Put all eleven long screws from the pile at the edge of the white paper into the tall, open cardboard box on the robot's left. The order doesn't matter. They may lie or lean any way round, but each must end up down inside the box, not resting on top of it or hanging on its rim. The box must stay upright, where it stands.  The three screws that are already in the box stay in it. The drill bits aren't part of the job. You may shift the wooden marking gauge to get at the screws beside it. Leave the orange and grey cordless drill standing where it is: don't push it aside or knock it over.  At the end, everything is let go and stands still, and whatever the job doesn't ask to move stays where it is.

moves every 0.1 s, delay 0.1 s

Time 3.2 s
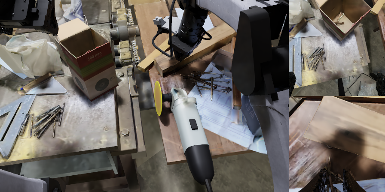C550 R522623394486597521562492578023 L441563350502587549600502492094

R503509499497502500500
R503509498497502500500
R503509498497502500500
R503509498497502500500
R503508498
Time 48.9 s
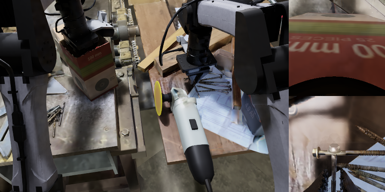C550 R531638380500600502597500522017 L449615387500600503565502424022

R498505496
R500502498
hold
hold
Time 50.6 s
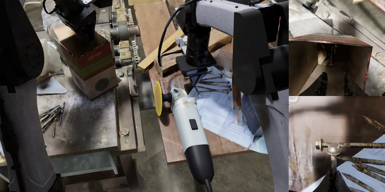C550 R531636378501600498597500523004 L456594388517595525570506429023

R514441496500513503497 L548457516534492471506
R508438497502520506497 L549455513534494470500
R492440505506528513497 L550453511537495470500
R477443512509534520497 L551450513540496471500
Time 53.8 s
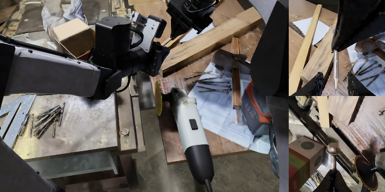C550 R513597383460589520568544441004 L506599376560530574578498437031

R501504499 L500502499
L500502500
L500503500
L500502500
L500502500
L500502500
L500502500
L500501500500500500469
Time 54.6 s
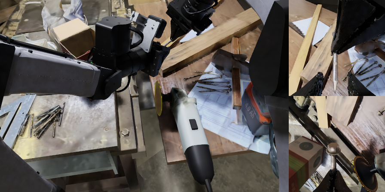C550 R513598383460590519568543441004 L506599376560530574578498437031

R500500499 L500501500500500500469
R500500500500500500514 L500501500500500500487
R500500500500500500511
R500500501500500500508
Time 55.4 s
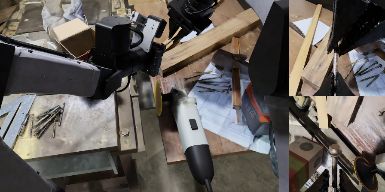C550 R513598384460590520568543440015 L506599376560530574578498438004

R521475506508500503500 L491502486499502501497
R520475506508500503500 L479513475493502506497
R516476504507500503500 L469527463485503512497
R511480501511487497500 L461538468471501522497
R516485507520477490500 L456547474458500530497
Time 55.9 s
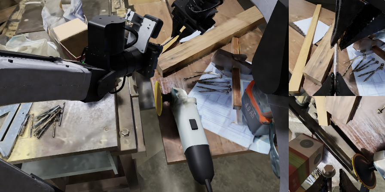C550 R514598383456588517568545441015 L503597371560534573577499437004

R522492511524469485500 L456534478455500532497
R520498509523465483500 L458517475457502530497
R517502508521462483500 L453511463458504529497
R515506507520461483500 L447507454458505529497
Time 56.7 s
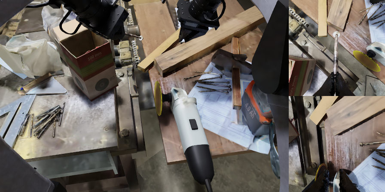C550 R521601385467592520594531510015 L478581369533584544577503437004

R511518505512457483500 L432496481483506516497
R511516504512457484500 L433499490487507515497
R510515503511457484500 L432506490486505514497
R509515502510456485500 L432511490484503512497
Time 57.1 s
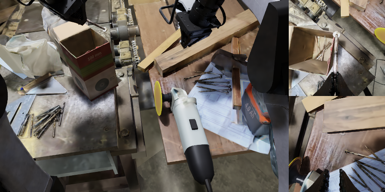C550 R524606387473595518586515549015 L457572371520589540576512436004

R509517501508456485500 L450535498478504512497
R508519501507455485500 L468555508475505512497
R507518501507455485500 L488572513472507511497
R506515499506455486500 L499576512472508509497
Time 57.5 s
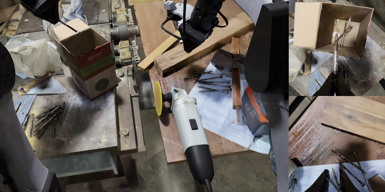C550 R526611388479597515560501580015 L441578378509594531574515435004

R506514499506454486500 L506567511478507509497
R507516500505454486500 L510557511482506508497
R511523502503455485500 L512551509486506507497
R513529505502457485500 L513550509488505506497
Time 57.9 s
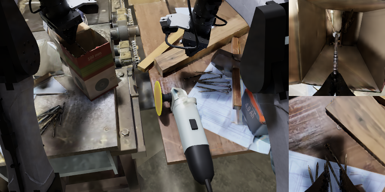C550 R528615389485598513522490597015 L444597385503599514568508427004

R519535510502462484500 L510547510493503504497
R523537516502467484500 L508543513497501501497
R519533512501475489500 L504540497493500500497
R514531507498481494500 L501540479486499500497
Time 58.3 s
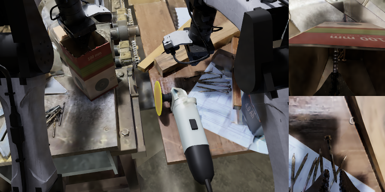C550 R531626390495600507485492599015 L449606392501599515564511424004

R510518504499488497500 L500535474484499500497
R509509504500493499500 L500527477485499500497
R508503505501497499500 L500521481488499500497
R508502505 L500521481488499500497
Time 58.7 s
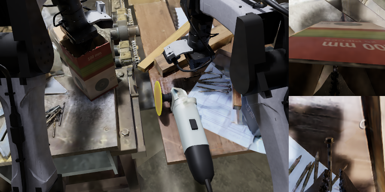C550 R532631391498600505472495596015 L449610391501599512564509424004

R508502505 L500521482488499500497
R508502504 L499521481488499501497
R507502504 L499519483489499501497
R505502503 L499514484491499500497
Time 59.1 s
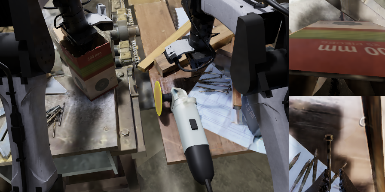C550 R533631391498600505472495596015 L449613390501600509564507424004

R502501502 L500506488494499500497
L500500491496499500497
L500498495
L500498497
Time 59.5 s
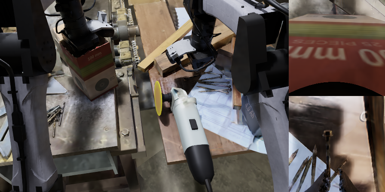C550 R534632392498600505472494596015 L449616387500600503565502424004

hold
L500498501
L500498502
L500498502
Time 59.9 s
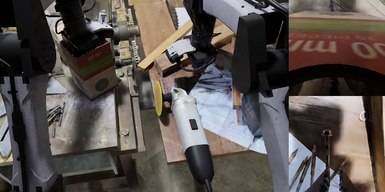C550 R534632392498600506472494596015 L449616386500600502565501424004

L500498502
L500498502
L500498502
L500498502
L500498502
L500498502
L500498502
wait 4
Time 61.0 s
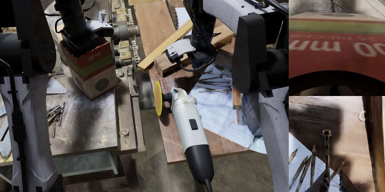C550 R534632392498600506472494596015 L449615387500600502565502424004

R501508497498500500500 L500501500500500500519
R501516495496500499500 L500501500500501500519
R502521494495500499500 L500501500500501500514
R502523493495500499500
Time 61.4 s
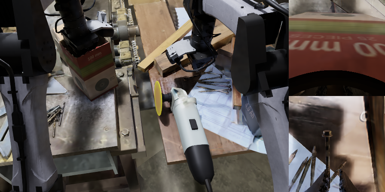C550 R534633392498600504472495596015 L449615387500600502565502424021

R502519494495500499500
R502515494496500499500
R502514493496500499500
R501511494497500499500
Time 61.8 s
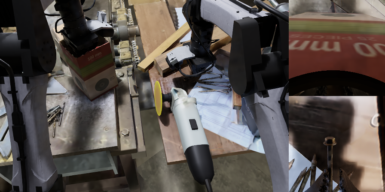C550 R534638391499600501472499596015 L449615387500600502565502424021

R501508495
R502507494
R502507494
R502507493497500499500
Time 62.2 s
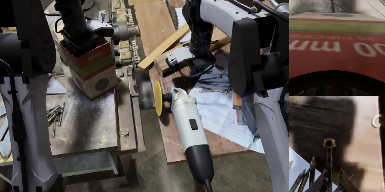C550 R534639391499600501472499596015 L449615387500600502565502424021

R502507493497500499500
R502507494497500500500
R501504496
R501503495
R501503495
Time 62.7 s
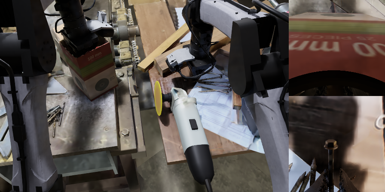C550 R534640391499600501472499596015 L449615387500600502565502424021

R501503495
R502502494
R502502494
R501501494
R501500494
R502500494497500499493 L500495495498499500500
R502500494497500499493 L499489491496499500500
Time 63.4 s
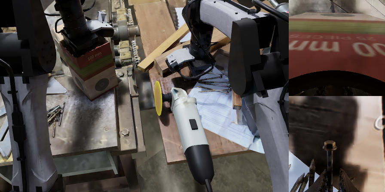C550 R534640391499600501472499596013 L449615387500600502565502424021

R501500496498500499490 L500480490496500500500
R501500497499500500495 L500471490496500499500
R500495500501501500500 L503464495501500497500
R498490502504501501500 L506462497504499494500
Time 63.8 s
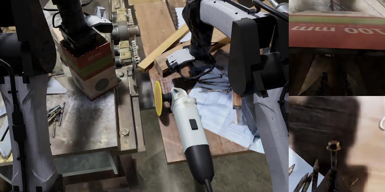C550 R534640390499600500472500596004 L449610386500600502565502424021

R496486492501501500500 L509460499509498491500
R493482481498500500497 L512452503514497488500
R493469477497504499497 L517447509520496486510
R492456471496508499497 L520443516526494485510
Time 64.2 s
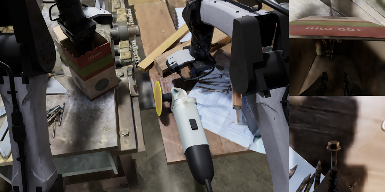C550 R534640389499600500472500596004 L451604387505600506565502424023

R492442476499518501497 L523450518527492484505
R491430483503525503497 L526460518525491483500
R487435496508533505497 L528467516523492482500
R482444504510539508497 L530468514522492482500
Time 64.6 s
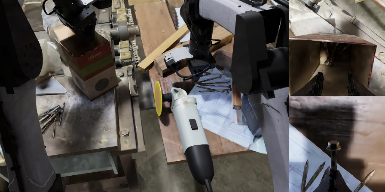C550 R533632382500600496486504599004 L455596388515596524569507428031

R479453508510542509497 L532465511522493481500
R478457509509544511497 L532461509523494480500
R478456509509544512497 L531459507524494479500
R477453510510545512497 L531459506524494479500
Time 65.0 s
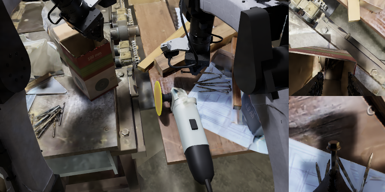C550 R531628382497600498524502597004 L462594387525590536574506433031

R477450512510545513497 L533460507524495479500
R476450512511545513497 L534460509525496480500
R476451512510545514497 L535462510526497480500
R476450513510545514497 L535462511527497480500
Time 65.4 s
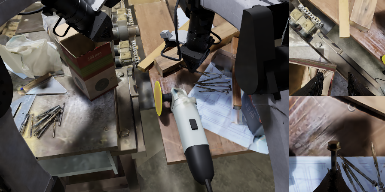C550 R529625381493600501562503578004 L470593384534580548578505437031

R476451513509545515497 L536462512529498480500
R476452514509545515497 L538460514531498481500
R476451514509545516497 L539460513531498481500
R476449515509545516497 L539458512531497480500
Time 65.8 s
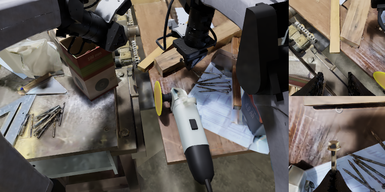C550 R526621380490599503589508546004 L480595382543568560579504439031

R475447514509544517497 L536457507530497480500
R476448514508544517497 L532456503530496479500
R476449513507544517497 L529453498529496478500
R476449513507544518497 L527451494528496477500
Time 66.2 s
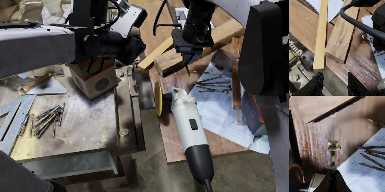C550 R523617380485599507599515505004 L491599378552553568578503438031

R476449513506543518497 L525450491527497477500
R477448512506543518497 L524450490526498478500
R476448511505540518497 L520462498519498483500
R475448512506538519497 L517473506512498487500
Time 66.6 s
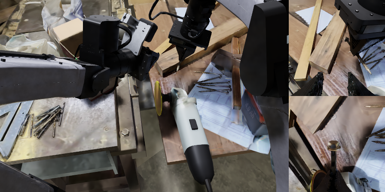C550 R519613380481598511591522464004 L500600372558538572577501437031

R478450511507530516497 L514477515509497490500
R483451510509524513497 L512486518506497493500
R486455509510515510497 L511489517504498494500
R487458509511509508497 L511484516504498494500
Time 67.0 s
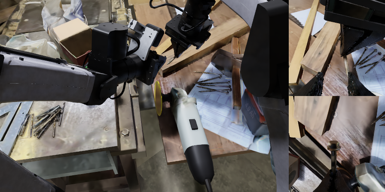C550 R517610381478597513575526439004 L504604372559537571577499436031

R488462509511504507497 L510473516507498493500
R488464508511502507497 L508468515508498493500
R488464509511501507497 L506466514509498493500
R488464509511501506497 L505467514509498493500
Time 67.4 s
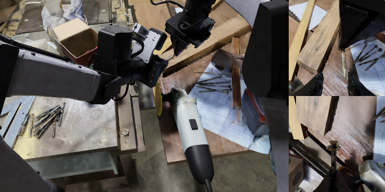C550 R516609381477596515571527435004 L505607372559540570577498436031

R489466508511500506497 L505468513508498493500
R492472507509500504497 L505468513508498493500
R495481506506500503497 L504471512508498493500
R499493505503500501497 L502479508506498495500
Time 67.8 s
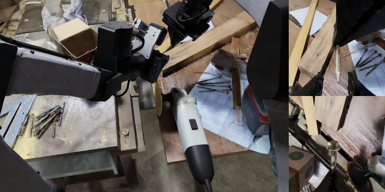C550 R514601382473594523569535437004 L506603374560536572577498437031

R500502503 L501487504504499497500
R501504501 L500493502
R501505500 L500495501
R501505500 L500497500
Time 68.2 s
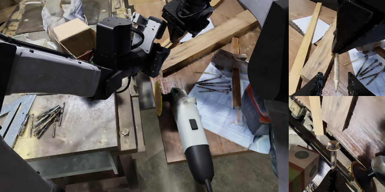C550 R513599383472593525569537438004 L506600376560531574578498438031

R501505500
R501505500
R501505500
R501505500
R501504500
R501504499
R501504500
R501504500
R501504500
R501504500
R501504499
R501504500
R501504500
R501503499 L500497500500500500495
R501502499 L501494501500500500495
R501502499 L501495501500500500488
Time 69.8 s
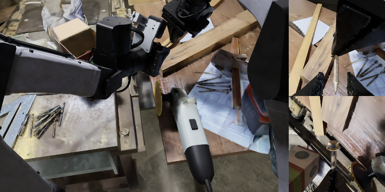C550 R513599383472593525569537438004 L507599376560530574578498438028

R501502499 L500499500499500500490
L500505498497500501494
R501502499 L499507498497500501500
L499507498497500501500
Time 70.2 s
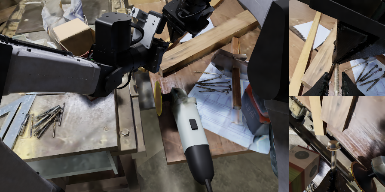C550 R513599383472593525569537438004 L507596377560528575578499437017

L499507498497500501500
L499507498497500501483
L499506498498500501483
L499504499498500501495
L499504499
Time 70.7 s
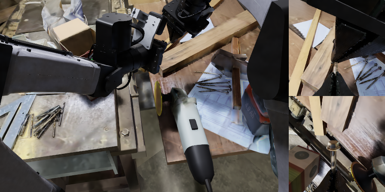C550 R513599383472593525569537438004 L507597377560529574578498437004

L499504499
L500504499
R500500499500500500519 L500504499
R500499499500500500519 L500503499
R500500499500500500514 L500503499
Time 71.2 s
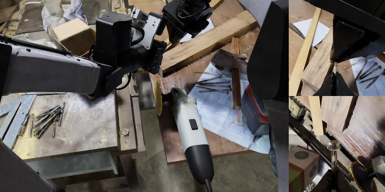C550 R513599383472593524569537437014 L507598376560531574578498437004

L501498501
L501495502
L501495502
R509487502502500501500 L496496495
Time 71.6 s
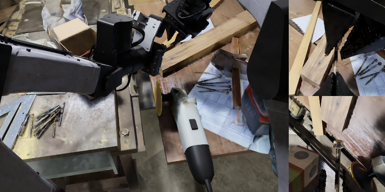C550 R513600383472593524569537437022 L507599376560533573578497437004

R518473505504500502500 L492497488502501500497
R516473504504499502500 L481507476495502505497
R513476504504500502500 L471521465488502510497
R507489502506488497500 L463535470474501520497
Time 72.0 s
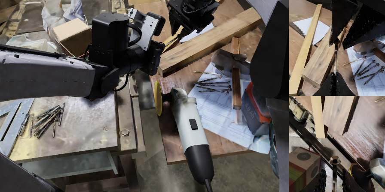C550 R517596385472592527568539438022 L504596373559532574578498438004

R504496501508477492500 L463546476461502529497
R506501504510469488500 L465534480458503531497
R509507506511466485500 L465518478459505529497
R511512508510465484500 L459511466460506528497
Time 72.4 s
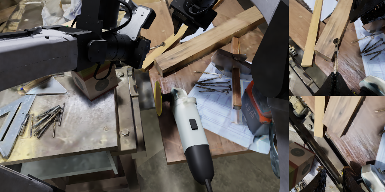C550 R518596385473592527581537455022 L495594372548559565580500440004

R512516510509465483500 L454507459460507527497
R513520509507465482500 L447499456463508526497
R514519509507464482500 L442492457465509524497
R514515510508464483500 L438491467472508521497
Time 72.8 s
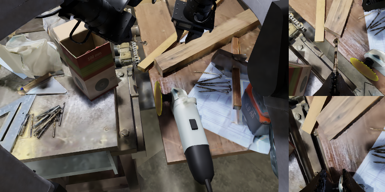C550 R521602386478595524596525488022 L483584370535581547579502439004

R514511510509463484500 L438492477478508518497
R514512510508463484500 L437498487484508516497
R515516511506463484500 L437500496489509515497
R515521511505463484500 L436507497487507514497
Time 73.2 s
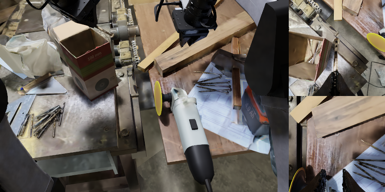C550 R523606387483596523596511525022 L463573370523589539578508437004

R515521512504463484500 L435512496485505513497
R515517512505463485500 L452535505480506512497
R514514512505463486500 L469556514477507512497
R515514514505463486500 L489573518474509511497
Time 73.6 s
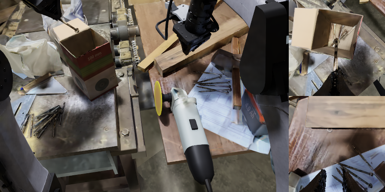C550 R527613388489598519581498558022 L444572375511593536577515437004

R515516516505463486500 L499577518474510510497
R516524520505465486500 L507570516479509509497
R517529524506468487500 L510561515483509509497
R518532529508473488500 L512556512487508508497
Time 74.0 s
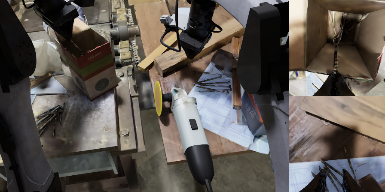C550 R530618391495598517555488583022 L444593383504599516571508430004

R520535533509477488500 L512554513489507506497
R517534521504483491500 L510550515494505504497
R514532508498488494500 L508548518498504501497
R509521502497493497500 L505544502494503500497
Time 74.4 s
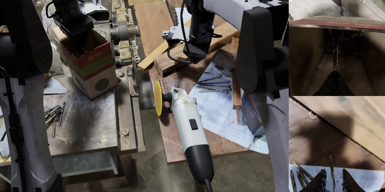C550 R534628395501598519534482592022 L448604389500599512567509426004

R506513503499496499500 L504543484487502500497
R505507504 L503537479486502500497
R505505504 L503530481487502500497
R505504505 L503524486489502500497
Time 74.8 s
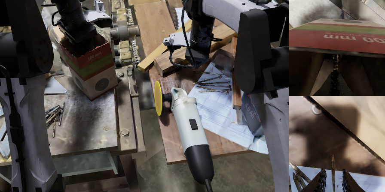C550 R535631395501599516528484595022 L448610390500599511566508426004

R505503505 L503522487490502500497
R504503504 L503522487490502500497
R502504503 L503522488490502500497
R500503501 L502521488491502500497
